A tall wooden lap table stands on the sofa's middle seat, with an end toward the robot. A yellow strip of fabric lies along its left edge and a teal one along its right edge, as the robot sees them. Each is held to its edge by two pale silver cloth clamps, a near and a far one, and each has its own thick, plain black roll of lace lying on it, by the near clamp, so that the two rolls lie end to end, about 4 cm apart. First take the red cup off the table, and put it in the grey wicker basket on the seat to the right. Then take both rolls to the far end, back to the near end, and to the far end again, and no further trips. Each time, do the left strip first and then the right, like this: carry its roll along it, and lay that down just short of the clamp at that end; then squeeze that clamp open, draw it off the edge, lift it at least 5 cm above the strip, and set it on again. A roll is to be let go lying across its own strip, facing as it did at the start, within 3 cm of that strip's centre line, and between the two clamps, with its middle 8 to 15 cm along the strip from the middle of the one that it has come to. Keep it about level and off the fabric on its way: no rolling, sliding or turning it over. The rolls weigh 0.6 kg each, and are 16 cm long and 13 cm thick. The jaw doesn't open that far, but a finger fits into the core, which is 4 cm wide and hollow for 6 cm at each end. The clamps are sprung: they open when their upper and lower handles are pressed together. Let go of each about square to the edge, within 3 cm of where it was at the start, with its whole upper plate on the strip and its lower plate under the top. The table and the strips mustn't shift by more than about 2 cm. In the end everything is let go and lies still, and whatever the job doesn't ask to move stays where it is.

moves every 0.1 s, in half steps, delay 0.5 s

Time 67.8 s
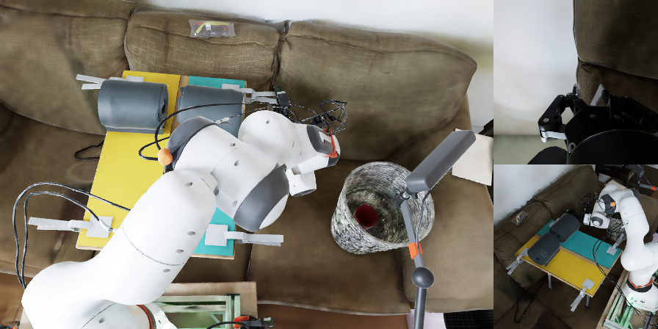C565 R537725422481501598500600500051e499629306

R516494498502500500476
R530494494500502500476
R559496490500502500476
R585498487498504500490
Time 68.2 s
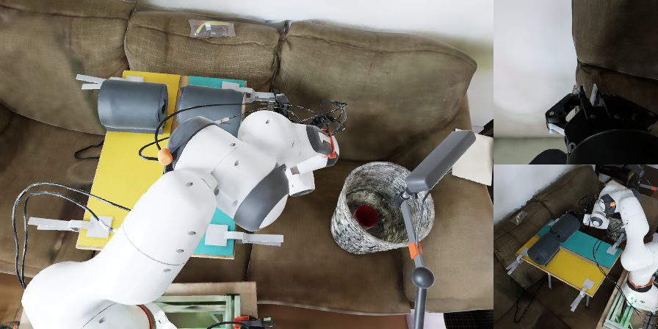C565 R537726422482501598500600499024e499629306

R603500485
R609504484496502501490
R603504487
R597506490
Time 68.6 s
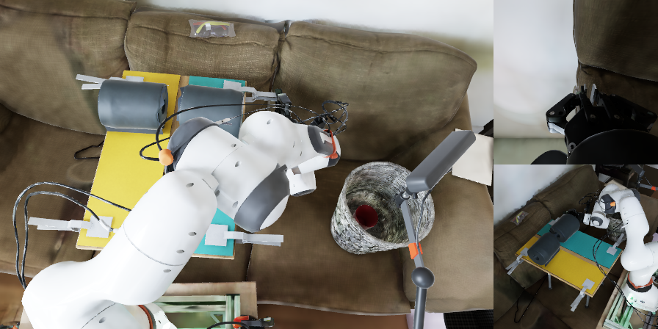C565 R540725422484500599500600500023e500630305

R570490495496496501490
R548474500496496499490
R517438504496494499490
R493404505496492499490
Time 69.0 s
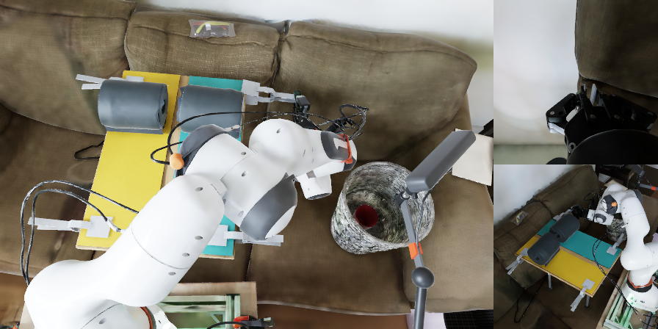C565 R557723419489500599499600500023e504633303

R478386501496492499490
R469378496494494499490
R462404489492496501490
R460430483492496501490
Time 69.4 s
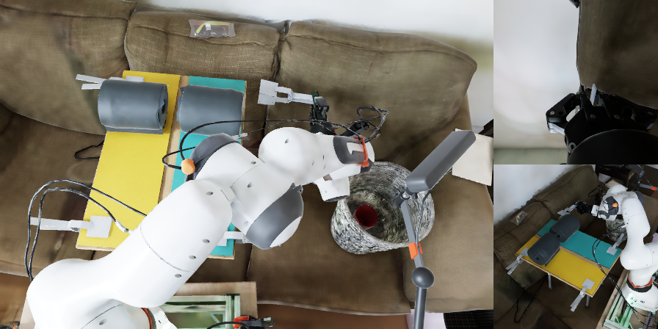C565 R568719419490500600499600500023e506634301

R461464481492496501490
R467488480492496501490
R471500481492494501490
R474502483492494501490
